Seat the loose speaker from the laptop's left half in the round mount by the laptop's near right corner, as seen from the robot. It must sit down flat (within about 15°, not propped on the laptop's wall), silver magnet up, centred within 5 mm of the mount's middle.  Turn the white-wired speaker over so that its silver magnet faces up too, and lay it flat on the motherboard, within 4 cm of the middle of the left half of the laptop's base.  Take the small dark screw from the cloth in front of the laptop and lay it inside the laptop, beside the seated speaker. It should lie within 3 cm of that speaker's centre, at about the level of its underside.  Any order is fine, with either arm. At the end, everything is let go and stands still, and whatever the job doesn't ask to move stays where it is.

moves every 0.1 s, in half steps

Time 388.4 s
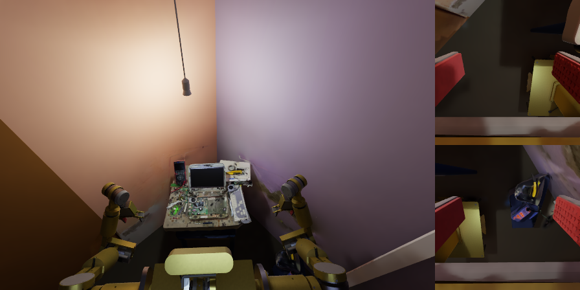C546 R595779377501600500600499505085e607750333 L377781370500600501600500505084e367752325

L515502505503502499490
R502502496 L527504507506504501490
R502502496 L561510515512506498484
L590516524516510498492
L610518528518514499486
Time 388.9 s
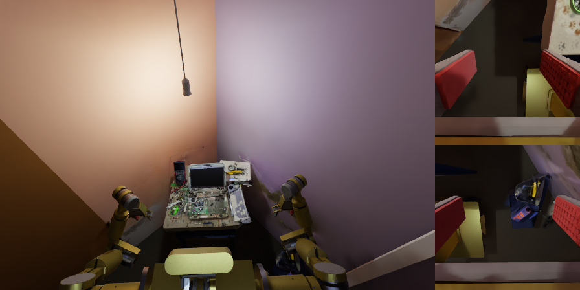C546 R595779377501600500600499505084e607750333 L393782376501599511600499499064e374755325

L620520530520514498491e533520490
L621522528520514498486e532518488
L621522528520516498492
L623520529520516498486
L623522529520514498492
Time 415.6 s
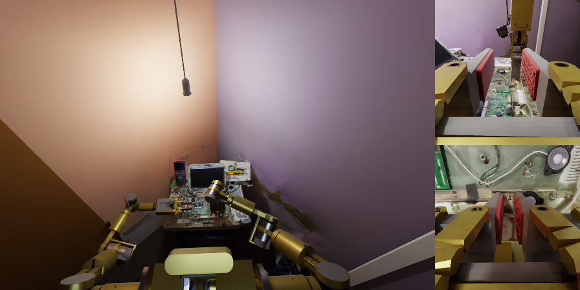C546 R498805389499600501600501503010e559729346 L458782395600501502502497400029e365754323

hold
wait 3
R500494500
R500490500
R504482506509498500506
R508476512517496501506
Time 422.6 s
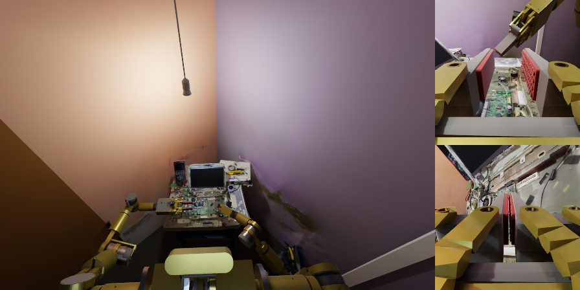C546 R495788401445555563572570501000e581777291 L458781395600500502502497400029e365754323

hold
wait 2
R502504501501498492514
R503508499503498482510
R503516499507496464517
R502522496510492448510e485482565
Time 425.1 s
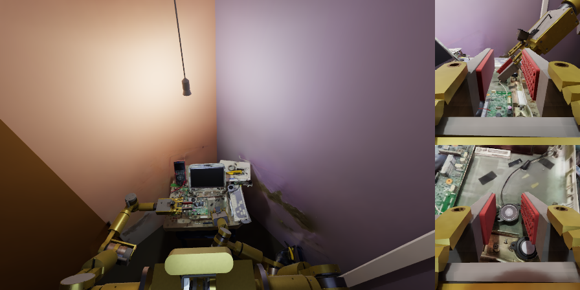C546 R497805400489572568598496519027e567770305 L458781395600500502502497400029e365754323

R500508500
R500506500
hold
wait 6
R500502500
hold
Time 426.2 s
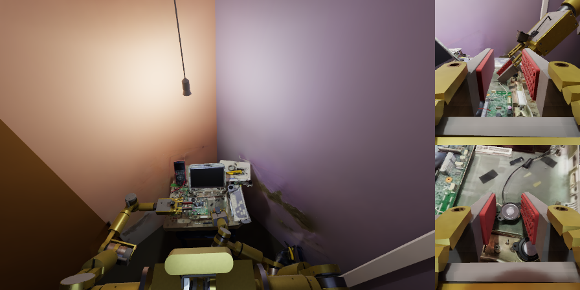C546 R497806400489572568598496520027e567770304 L458781395600500502502497400029e365754323

Re492502488
Re490502487
hold
hold
hold
R500500500501500498495
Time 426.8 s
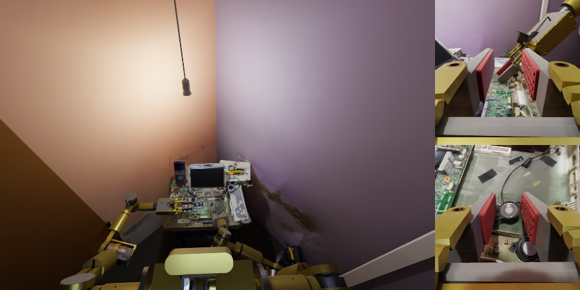C546 R497806400489572568598496520026e566771303 L458781395600500502502497400029e365754323

R500500500501500498495
R500500500500500500495
R500500500500500500492
R501500498500500500492
R500500500500500500492
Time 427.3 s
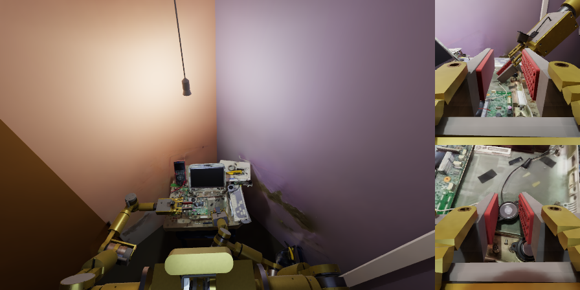C546 R497806400490572569598495520021e566771303 L458781395600500502502497400029e365754323

R500500500500500500495
R500500500500500500495
R500500500500500500506
hold
hold
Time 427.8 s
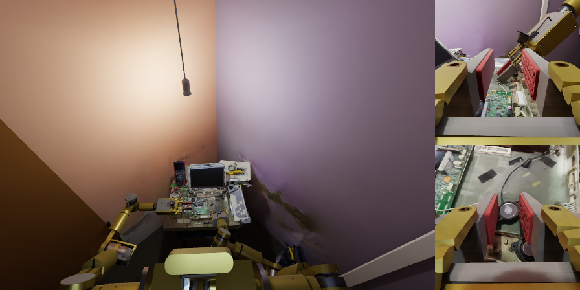C546 R497806400490572569598495520021e566771303 L458781395600500502502497400029e365754323

hold
R500498500
R500494500
R500486500
R498478499
R498474499
R500472500
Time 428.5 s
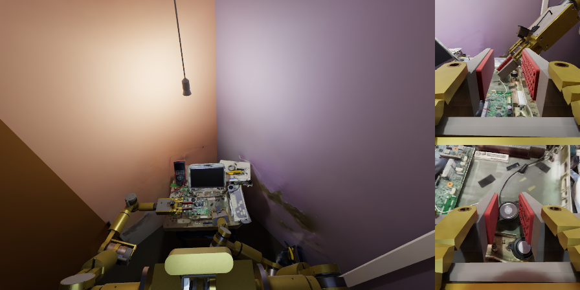C546 R498803400490572568598495519021e565770304 L458781395600500502502497400029e365754323

R499478502
R497484501
R498490499
hold
hold
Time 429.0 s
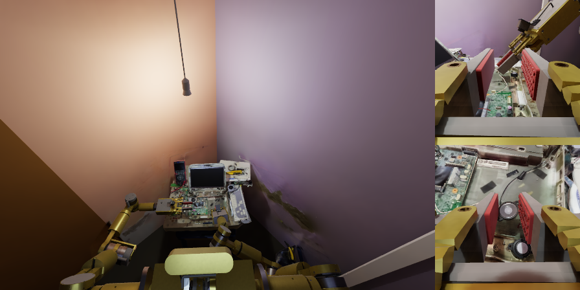C546 R497800400490572568598495519021e564769304 L458781395600500502502497400029e365754323

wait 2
R500496500
R500490500
R497484501498502510500
R496480500497504518500
R493480501494510530500
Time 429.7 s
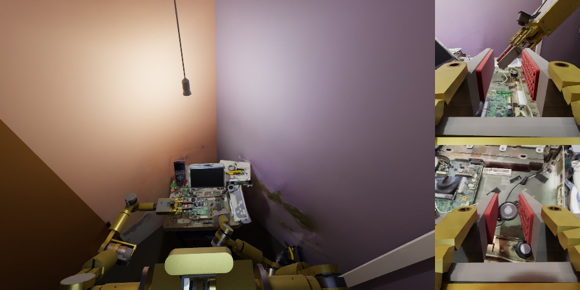C546 R496796400485572567598505517021e564770303 L458781395600500502502497400029e365754323

R489482500491512542500e523510492
R488484497489514545500e534514491
R491486500490516548500
R489488500490514548500
R490490498489514550500e541516472
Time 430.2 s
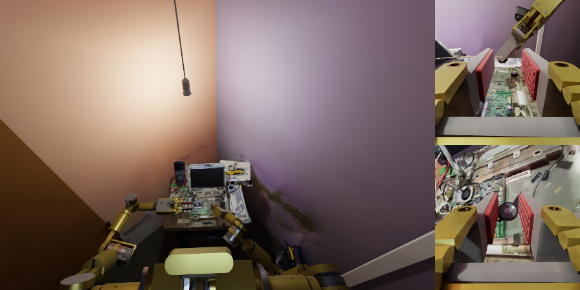C546 R491791399461566564587550502021e570773297 L458781395600500502502497400029e365754323

R492488499489516550500e547516477
R494490499488514547500
R490490498488514547500
R490488498489516550500
R490488498489516550500e541510461 L506500501
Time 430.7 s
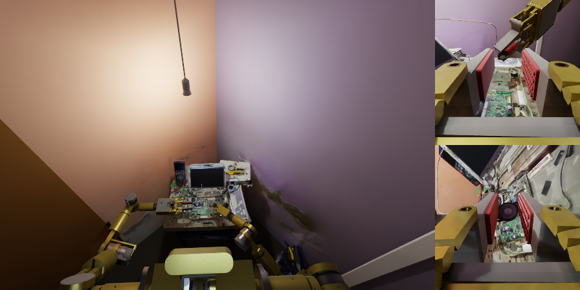C546 R488787399442549565553583485021e577777285 L459781395600500503503497400029e366754323

R492490499487516549500e544508469 L514498504496500498500
R492490499491512546500 L525496507493498497500
R492490499490514548500 L537494510491498496500
R490490498487516549500 L547494507489498495500
R490492498487516549500e492498453 L551492509487498494500
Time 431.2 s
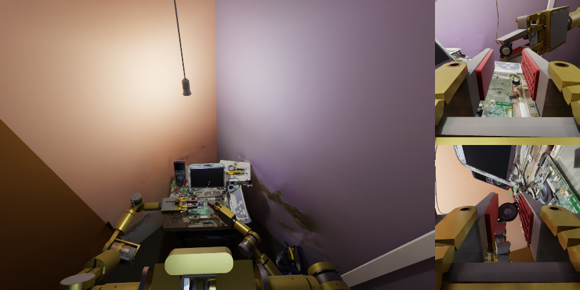C546 R485781400433525570507596472021e580778273 L467780397600498504504489401029e370754324

R491492500489514545500e496498463 L547492507489498495500
R490494498491510540500 L544492510488498497500
R494494499494508528500 L530494506493498497500
R496500498495506517500 L521498502496500498500
R498500499496502509500 L510500502
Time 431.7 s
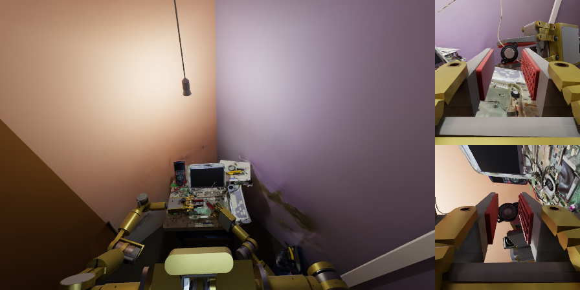C546 R483780399434511574479592467021e577777266 L475779399600496506505481402029e375755325

hold
hold
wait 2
L503498499
L507496499
L512494498
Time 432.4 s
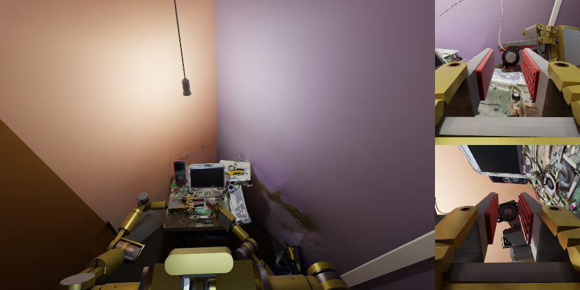C546 R483780399434511574478592466021e577777266 L477778399600496506505481402029e375755325

L516494498
L519496497
L518496499
L512498498
L507500499
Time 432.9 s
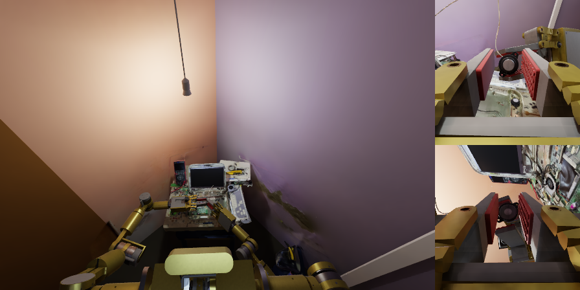C546 R483780399434511574478592466021e577777266 L480777399600496506505481402029e377755325

hold
hold
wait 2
L500500500500500500495
L500500500500500500495
L500500500500500500495
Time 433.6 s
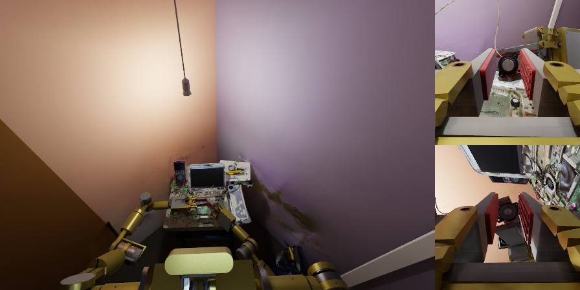C546 R483780399434511574478592466021e577777266 L481777399600496506505481402024e377755325

L500500500500500500492
L500500500500500500495
L500500500500500500492
L499500502500500500492
L500500500500500500495
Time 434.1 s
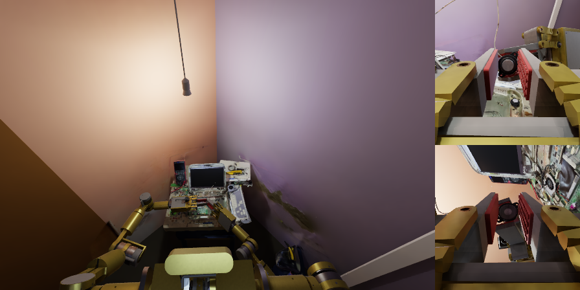C546 R483780399434511574478592466021e577777266 L481777399600496506505481402021e377755325

L500500500500500500495
L500500500500500500506
hold
hold
hold
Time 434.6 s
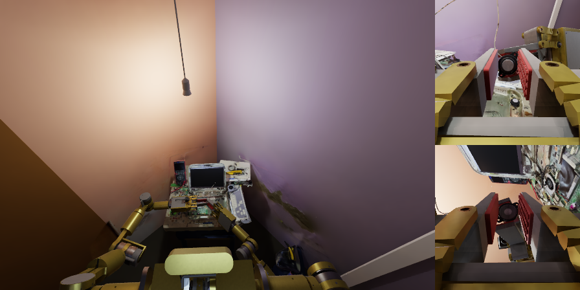C546 R483780399434511574478591466021e577777266 L481777399600496506505481402021e377755325

R500500500500500500514
R500500500500500500505
hold
hold
hold
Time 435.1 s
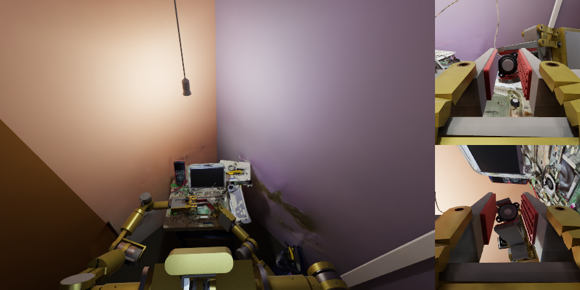C546 R483780399434511574478591466026e577777266 L481777399600496506505481402021e377755325

hold
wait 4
R503500499
R505500498
R512502497
R519502495
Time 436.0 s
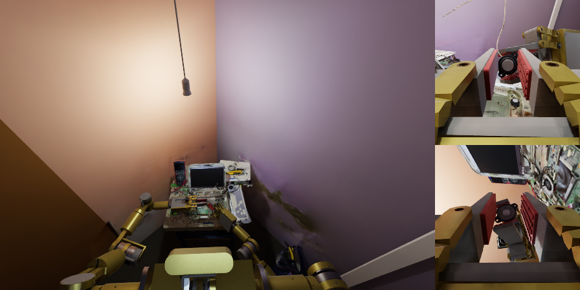C546 R485780399434512574478592466026e579778266 L481777399600496506505481402021e377755325

R526504496
R527506494
R522504494
R517504496
R508502497
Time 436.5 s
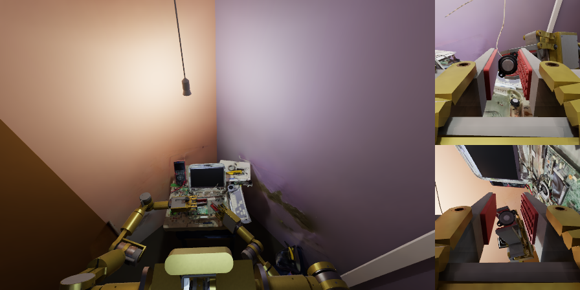C546 R490781398434512574478592466026e584778265 L481777399600496506505481402021e377755325

hold
hold
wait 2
R512498497500500500507
R524496495500500500507
R548494490500500500514 L495504502503502508500
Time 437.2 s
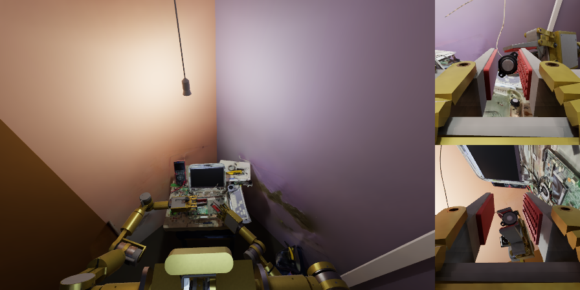C546 R494780397434511574478591466032e589778264 L481777398600497505505481402021e376755325

R567490486501500498510 L491508505506502516500
R582490481501500498514 L482516507510504533500
R589488480500500500509 L474522509515508546500
R585490480500500500508 L468526512522512555500
R577492483 L464526517522512560500
